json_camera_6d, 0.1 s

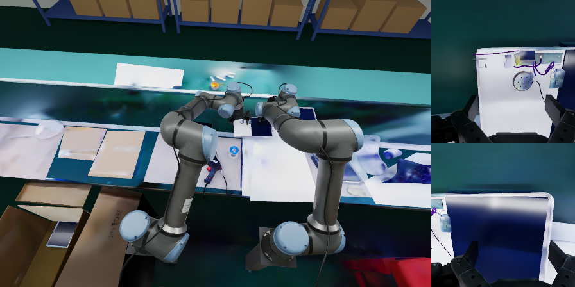R 321 -117 1359, -24 55 80, 97 16 19, 88. L 158 -121 1359, 21 57 80, 98 -10 -18, 87. Camera 1079, 2 -57 -82
{"right": {"position": [0.321, -0.117, 1.359], "rotation": [0.021, -0.821, 0.571, 0.970, 0.156, 0.189], "gripper": 0.088}, "left": {"position": [0.158, -0.121, 1.359], "rotation": [0.017, -0.815, 0.579, 0.979, -0.105, -0.177], "gripper": 0.087}}

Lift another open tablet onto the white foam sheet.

{"right": {"position": [0.330, -0.109, 1.351], "rotation": [0.033, -0.817, 0.575, 0.969, 0.167, 0.181], "gripper": 0.088}, "left": {"position": [0.170, -0.115, 1.350], "rotation": [0.032, -0.822, 0.569, 0.978, -0.091, -0.186], "gripper": 0.087}}
